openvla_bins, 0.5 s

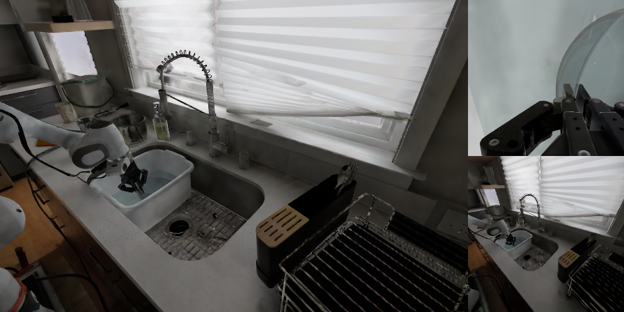R -407 156 1022, 16 78 60, 66 -54 52, 5. Camera 560, -2 -85 -52

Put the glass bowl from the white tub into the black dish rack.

131 65 83 149 139 110 1
